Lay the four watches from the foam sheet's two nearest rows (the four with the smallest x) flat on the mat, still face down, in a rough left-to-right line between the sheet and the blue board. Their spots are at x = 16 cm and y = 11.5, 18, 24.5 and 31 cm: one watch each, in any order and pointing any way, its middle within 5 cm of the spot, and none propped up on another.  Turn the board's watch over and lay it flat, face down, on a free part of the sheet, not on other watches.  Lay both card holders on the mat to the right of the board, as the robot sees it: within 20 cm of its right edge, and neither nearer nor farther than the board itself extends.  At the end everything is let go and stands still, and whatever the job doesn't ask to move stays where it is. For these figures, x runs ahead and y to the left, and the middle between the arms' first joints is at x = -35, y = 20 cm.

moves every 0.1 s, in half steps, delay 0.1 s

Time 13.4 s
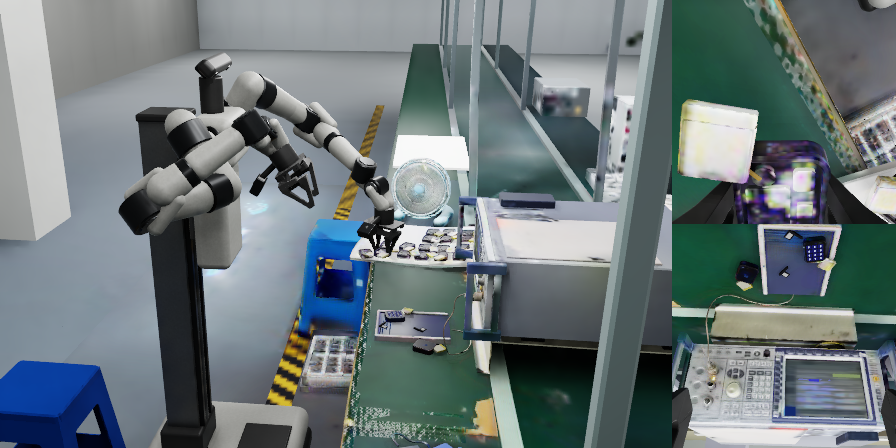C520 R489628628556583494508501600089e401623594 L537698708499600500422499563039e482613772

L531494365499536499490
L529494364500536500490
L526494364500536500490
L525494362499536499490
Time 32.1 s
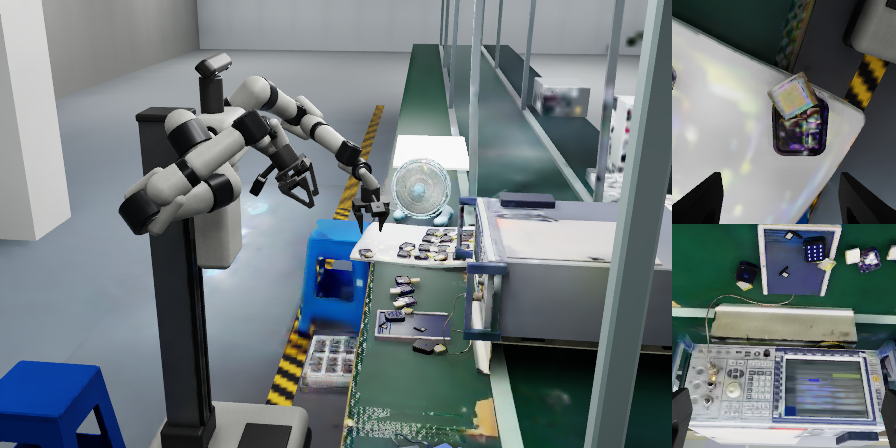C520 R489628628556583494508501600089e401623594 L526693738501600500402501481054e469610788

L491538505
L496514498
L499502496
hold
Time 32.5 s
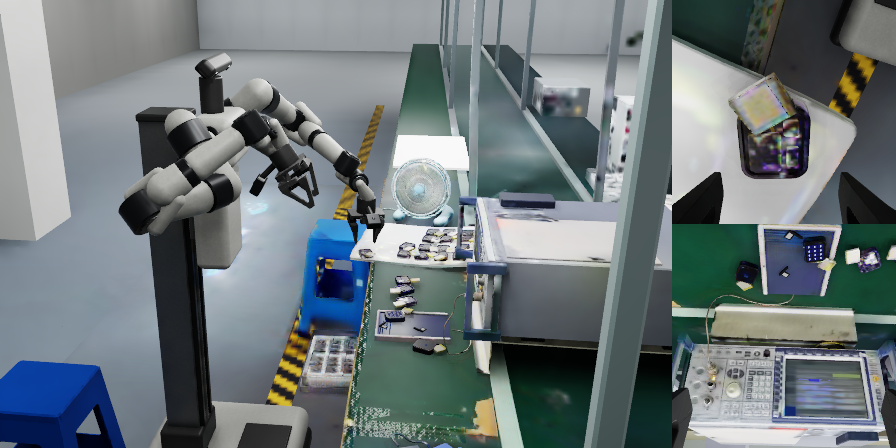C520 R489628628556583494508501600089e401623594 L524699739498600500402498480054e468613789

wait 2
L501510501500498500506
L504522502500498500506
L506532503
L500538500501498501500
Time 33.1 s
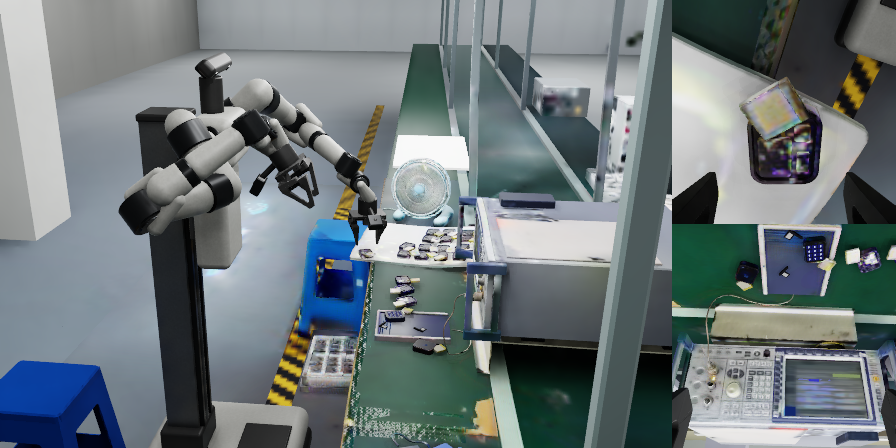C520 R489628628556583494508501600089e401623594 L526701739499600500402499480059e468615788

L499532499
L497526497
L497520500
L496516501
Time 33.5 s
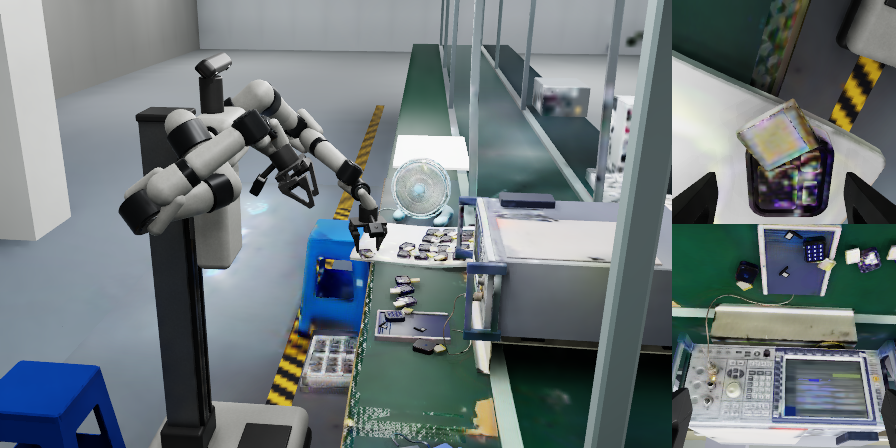C520 R489628628556583494508501600089e401623594 L526706739499600500402499479059e469618787

L496512498
L496510498
L497508500
L497504500
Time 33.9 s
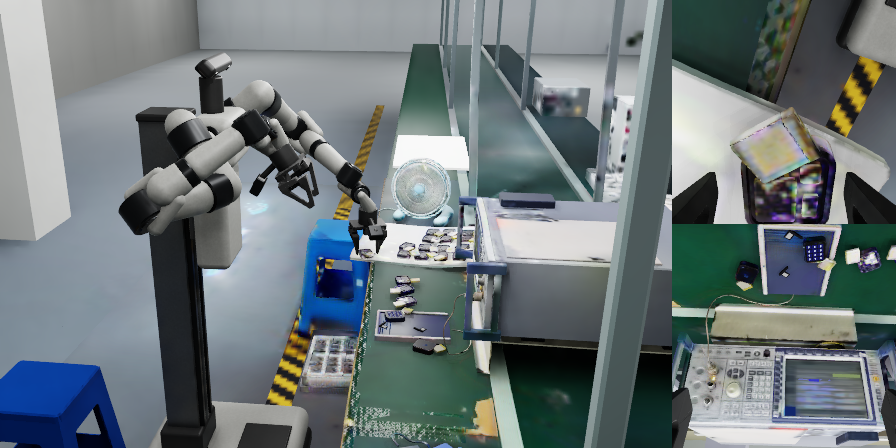C520 R489628628556583494508501600089e401623594 L526708739499600500402499479059e469619786

L497504500
L497504500
L497504500
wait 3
L500500500500500500469
L500500500500500500469
L500500500500500500480
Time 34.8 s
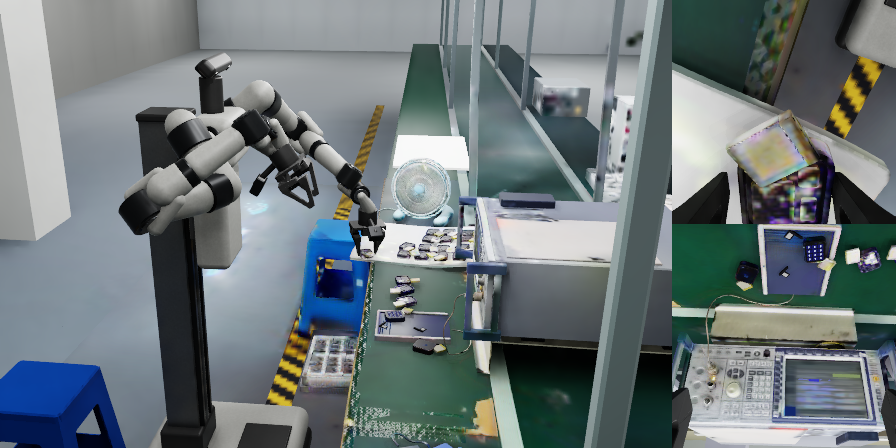C520 R489628628556583494508501600089e401623594 L526708739499600500402499479044e469620786

L500500500500500500490
L500500500500500500490
L500500500500500500491
L500482500
L500464500
L507436496
L513416493
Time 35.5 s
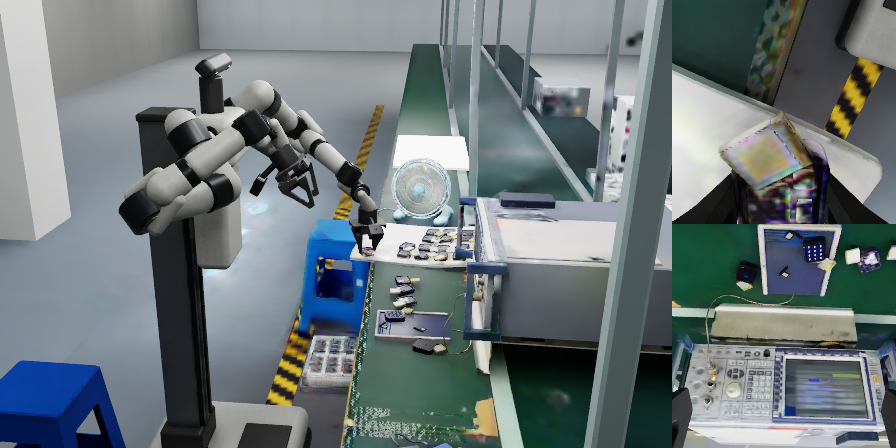C520 R489628628556583494508501600089e401623594 L526703738499600500402499479039e470618785

L550442459499504499490
L579476427500508500490
L596498400500510500490
L589500384496512501490
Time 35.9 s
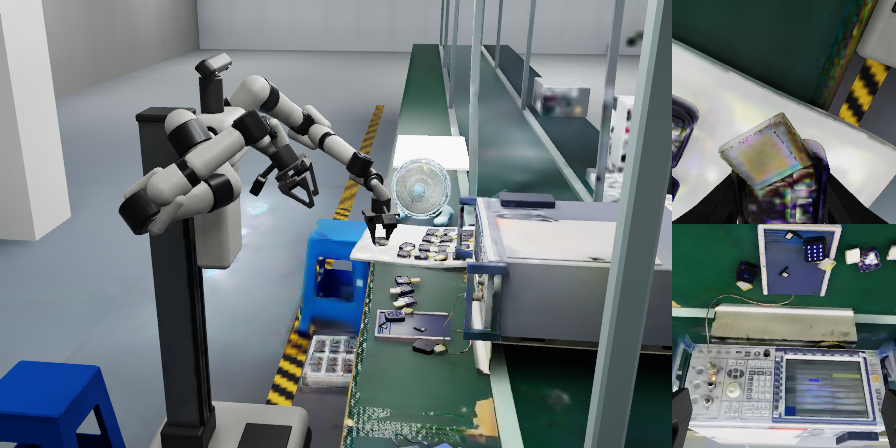C520 R489628628556583494508501600089e401623594 L539698729499600501402499482039e478616777

L596496389496512498490
L592502396499510499490
L559522426499506499490
L530542453
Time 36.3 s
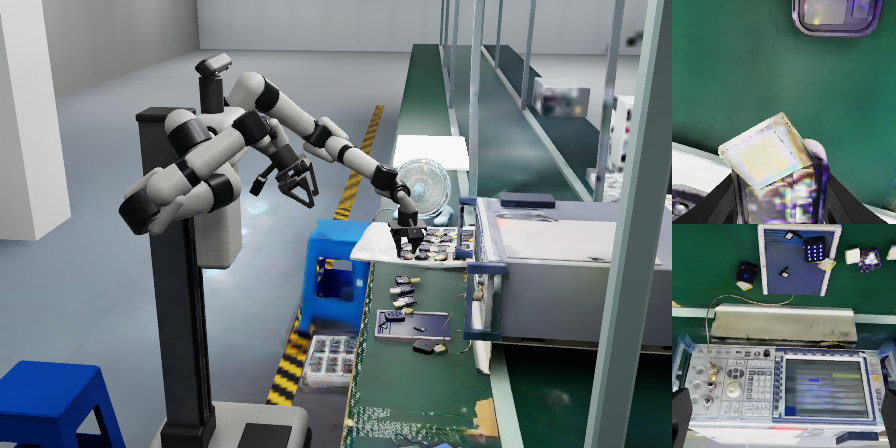C520 R489628628556583494508501600089e401623594 L556700710500600501401500488039e488621759

L506546483
L497546506
L497526503
L504514499
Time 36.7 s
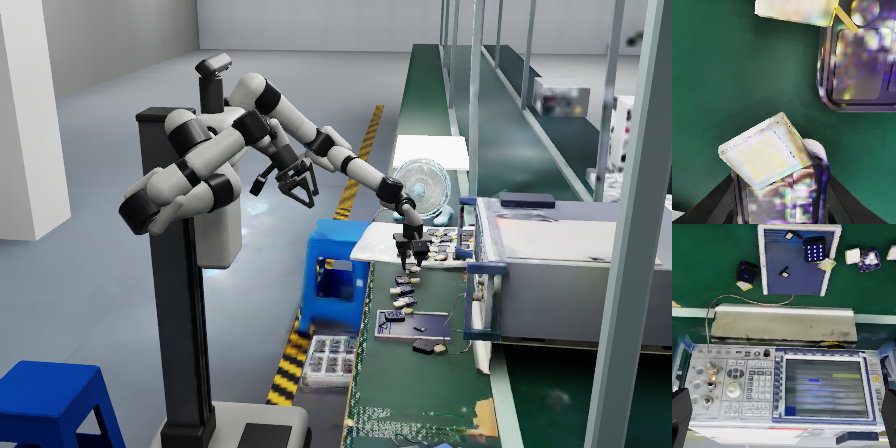C520 R489628628556583494508501600089e401623594 L556708710499600501401499488039e489625753

L503508494
L502508496
L500504500
hold
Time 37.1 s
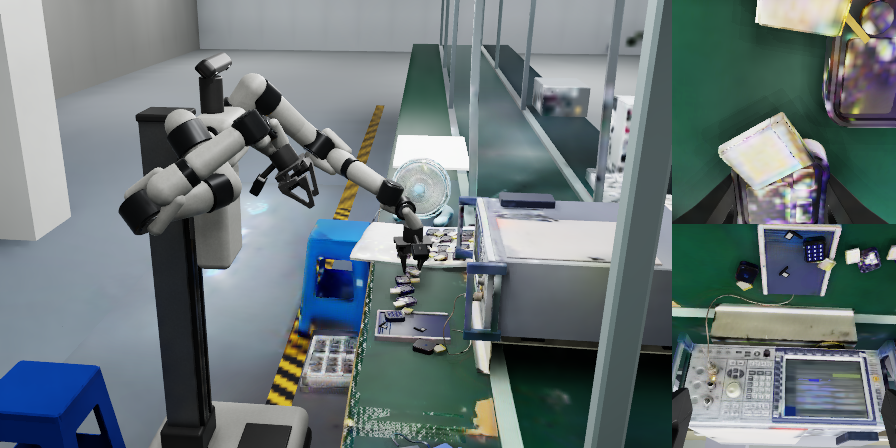C520 R489628628556583494508501600089e401623594 L556710709499600500401499489039e489626752

hold
hold
R508514488510498499471 L503496500500500500518
R516528477520498495471 L503494500500500500518
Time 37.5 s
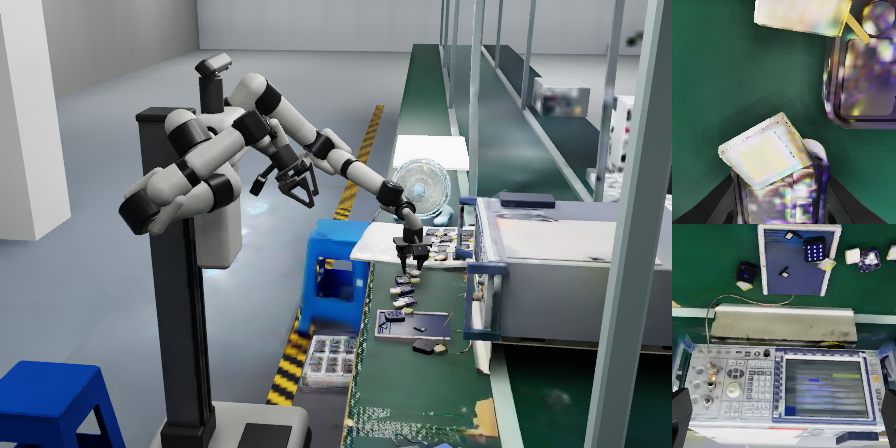C520 R490629628556583497507499600078e400625595 L556710709499600500401499488041e489626752

R529550454534498493483 L501478499500502500514
R536558445541496489500 L500462500
R542566434549498488500 L497430500500506500500
R546564435550500486500 L491414508500510500500
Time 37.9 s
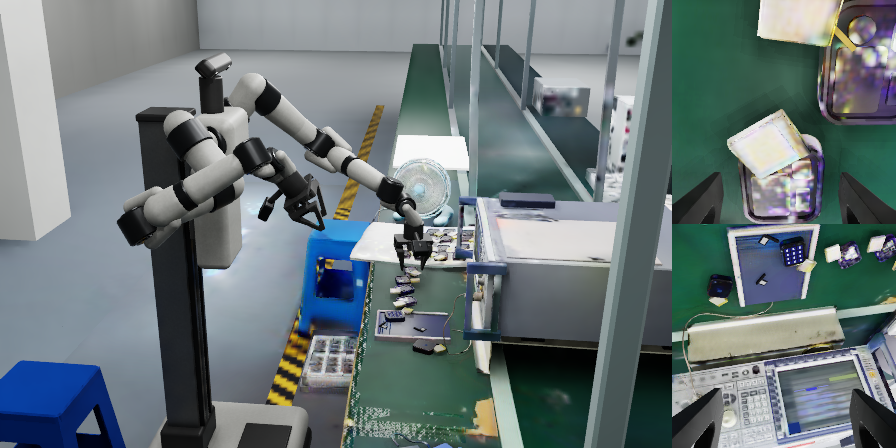C520 R496641619559579518504476597060e399633597 L557705707500600499400500490054e489624754

R557566447547514495500 L475420515501526499500
R566566463544524503500 L463430518501540499500
R567556487531534512500 L452444522501546501500
R562552500520540522500 L452450525503544503500
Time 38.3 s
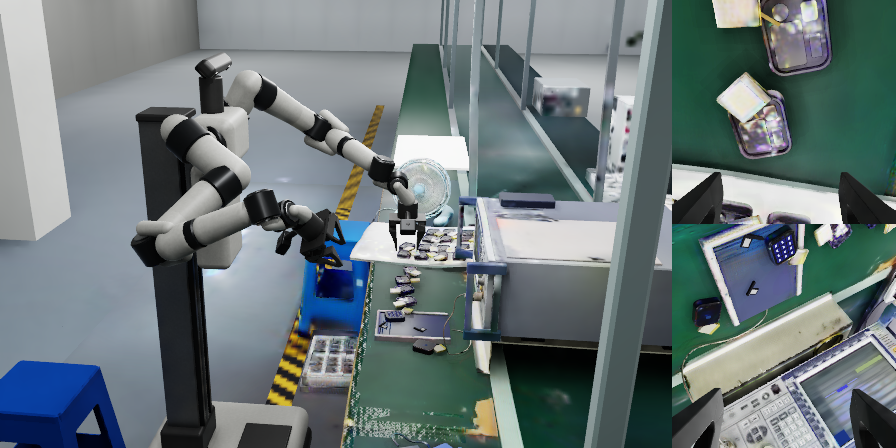C520 R507656610562571534515446583060e404644600 L551691707501600498401501512054e487614763

R550546519510540529500 L461454523503538500500
R543548531507540534500 L465460516503534500500
R538540535503540535500 L480478513501518501500
R538534535500538535500 L491492511
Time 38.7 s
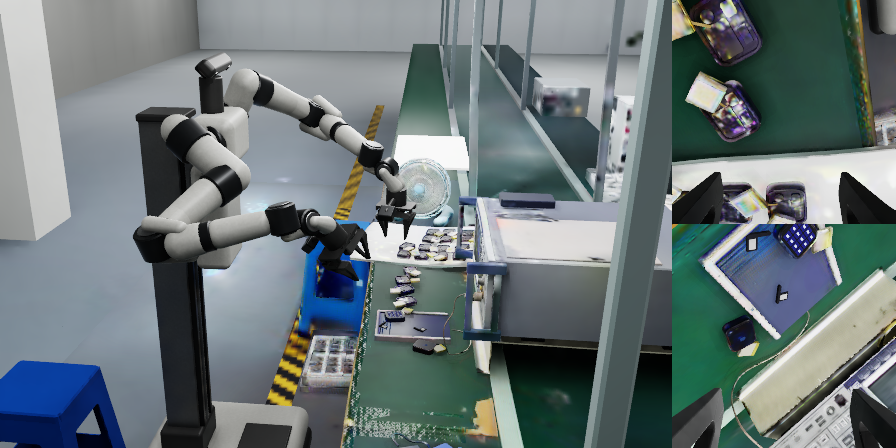C520 R518666613556580523549446568060e407639596 L544683710501600499407501538054e484606771

R540524537499536534500 L495500507
R541520536497536532500 L496500504
R540520534496538534500 L497500503
R541514533495538532500 L497500503
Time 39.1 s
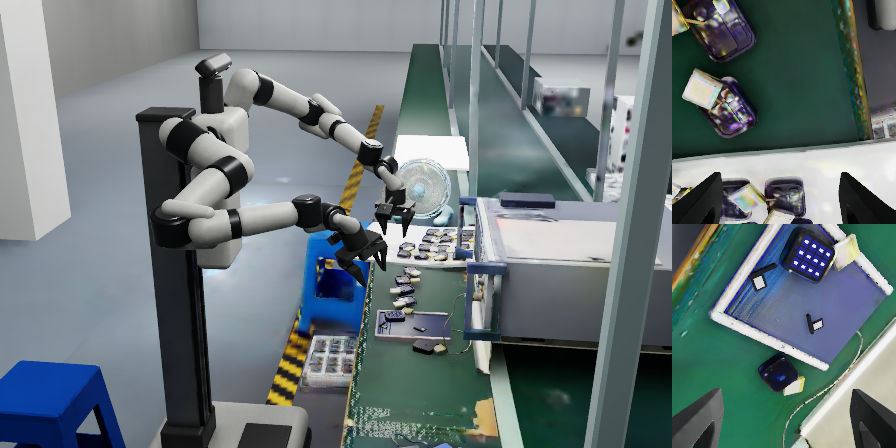C520 R525676622535593512581464547060e421629591 L544682710500600499408501538054e483605772

R550504527493542531500 L497500503
R564498539496544531500e607558548
R564498555502540526500
R563500545501540524500
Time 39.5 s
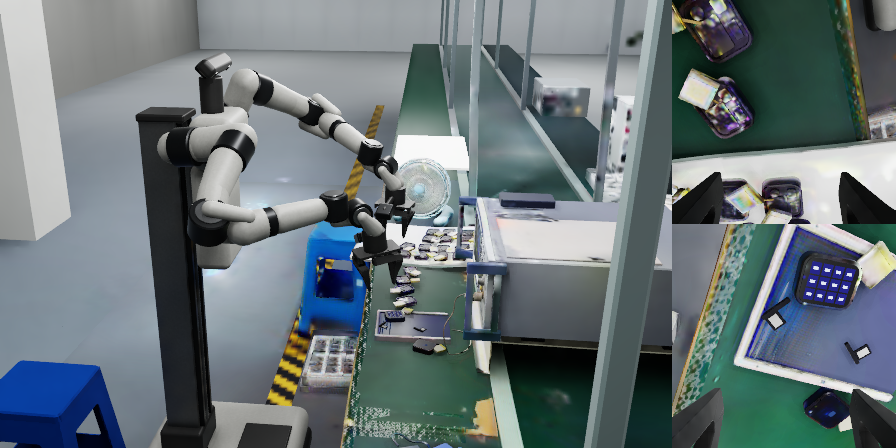C520 R532682628512599501597488522060e439630595 L543682711500600499408500538054e483605772

R546542531501532521500
R528578534504518516500e558514542
R511578517503508509500e530498521
R504560502
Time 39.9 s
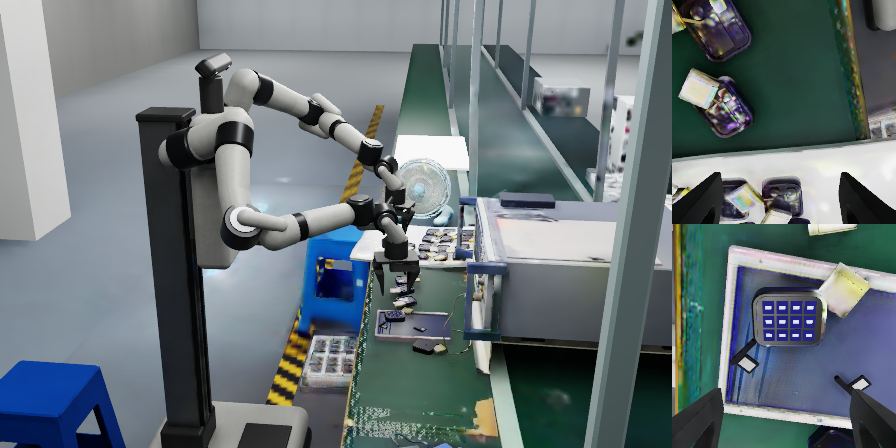C520 R537693633499600500600501507060e451635603 L543682711500600499408500538054e483605772

R514516498
R508502503
R506498503
R504498502
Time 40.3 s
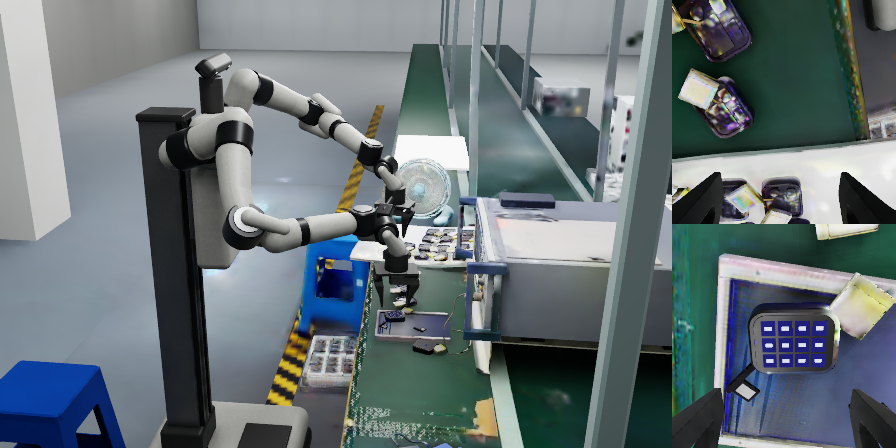C520 R538698632499600500600501505060e452635604 L543682711500600499408500538054e483605772

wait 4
R501510501
R501522504499498499500
R500530506
R497536508e510490502
R494536505e510484499
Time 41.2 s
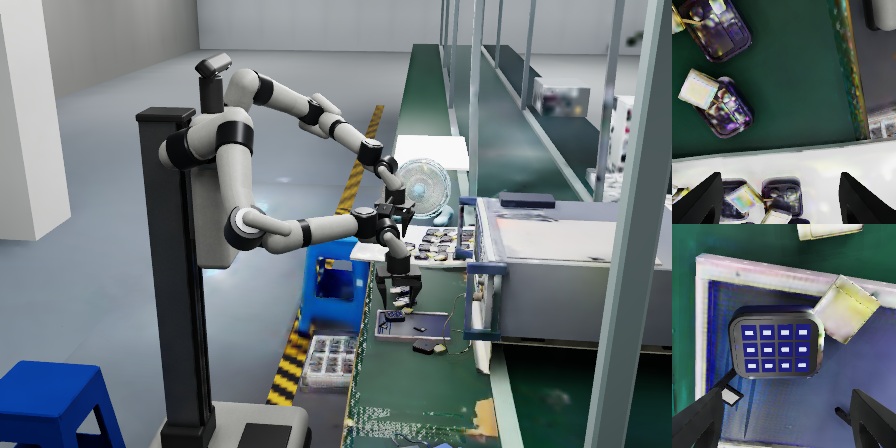C520 R539700633502600499600498507060e453636605 L543682711500600499408500538054e483605772

R494524500
R507504493
R502506496
R500510500
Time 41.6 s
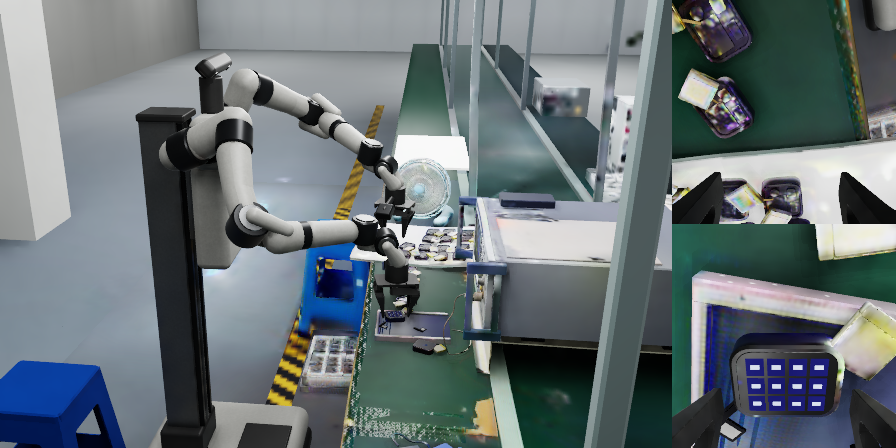C520 R538706633500600499600500507060e454635606 L543682711500600499408500538054e483605772

R499510501e507488499
R499506501e506486497
hold
R500498497
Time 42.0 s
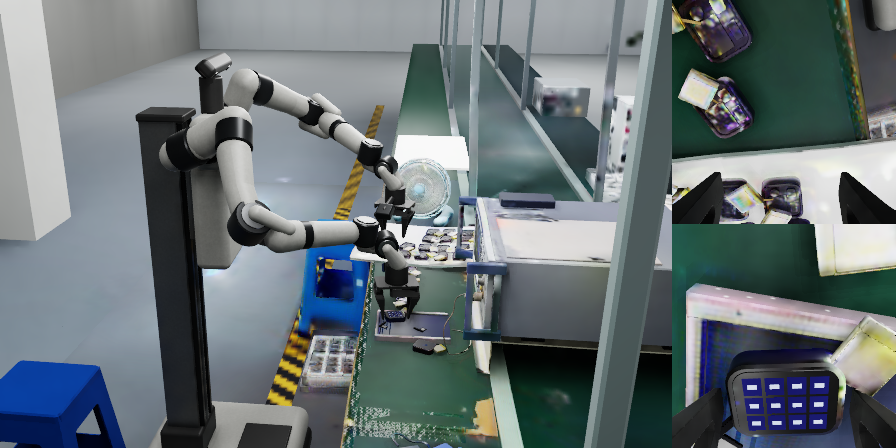C520 R539707634501600499600500508060e455634606 L543682711500600499408500538054e483605772

hold
hold
hold
hold
hold
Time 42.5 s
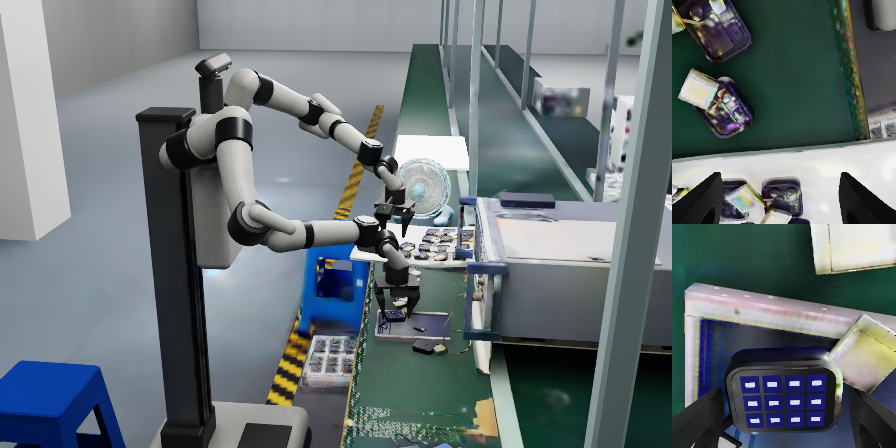C520 R539707634501600499600500507060e455634606 L543682711500600499408500538054e483605772

hold
R499500499500500500477 L500500500500500500508
R499500499500500500477 L500500500500500500508
R499500499500500500487 L500500500500500500505
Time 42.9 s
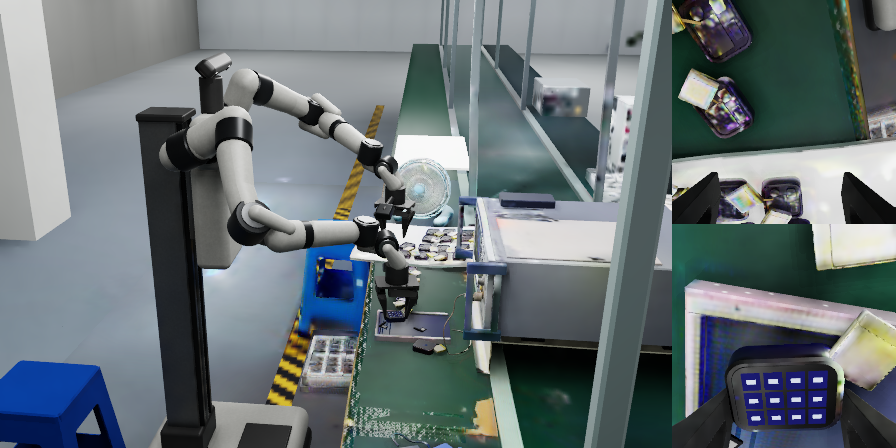C520 R538707634500600499600500507048e455633606 L543682711500600499408500538061e483605772

R500500500500500500490
R501500501500498500490
R501500501500498500490
R500470503 L497498494490492510500
R500440503503498500490 L496496490478486518500
R504428516516496494490 L499496490472482520500
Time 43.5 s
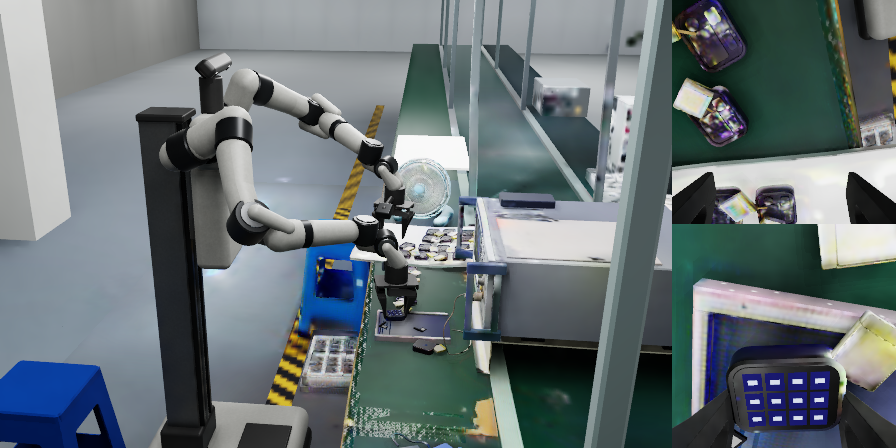C520 R538703635500600501600500508048e454632604 L542680708494599492407497536061e483606773

R508434523526494487490 L497506497474480522500
R499464531530488486490 L493512495474480524500
R490490536532486487490 L493508493472482523500
R487500539533488489490 L496504493472482523500
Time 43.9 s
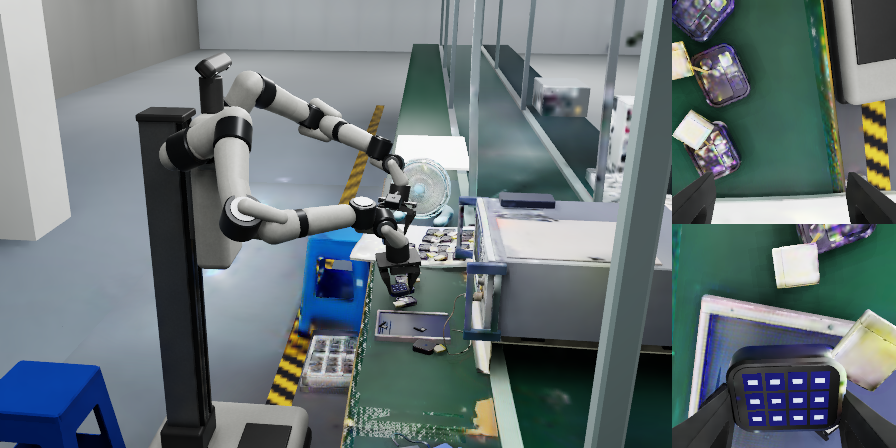C520 R541691639510598518599488511048e450629600 L542680706483595474404490526061e482610774

R490496539534488487490 L495506494472480523500
R497490538533488486490 L496506493472480523500
R496492539533488486490 L496506493472482523500
R494494541534488487490 L497506494472482523500
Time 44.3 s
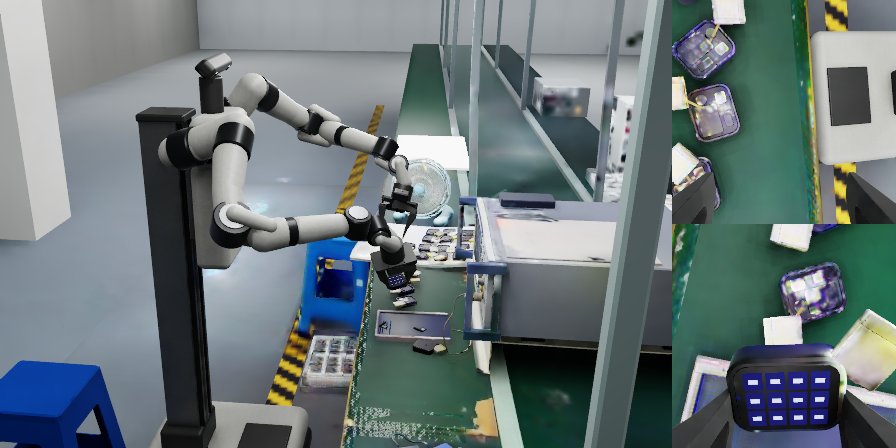C520 R540688649518588545595473516048e445633599 L541679703473583451404478516061e481615776

R494494538534488487490 L495506491472482523500
R496494537534490487490 L493506487472482523500
R496490539534488487490 L495504488472482523500
R497488544536488486490 L496504490472480523500
